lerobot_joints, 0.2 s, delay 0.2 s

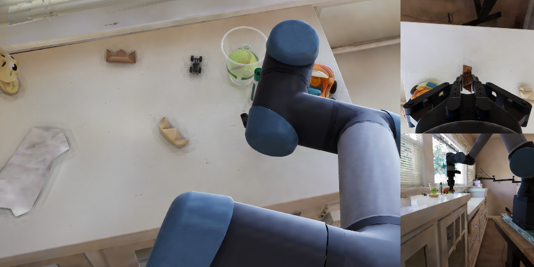R joints -227 -62 102 -130 -90 150, 508 -347 59, 0 -1 -100, 28 96 0, 19. Camera 162 25 1004, 39 -24 -89, -52 -86 0
{"j1.pos": -226.8, "j2.pos": -62.2, "j3.pos": 101.9, "j4.pos": -129.9, "j5.pos": -89.9, "j6.pos": 149.7, "grip.pos": 22}

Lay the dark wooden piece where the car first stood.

{"j1.pos": -232.0, "j2.pos": -60.8, "j3.pos": 100.9, "j4.pos": -129.9, "j5.pos": -89.8, "j6.pos": 143.0, "grip.pos": 0}
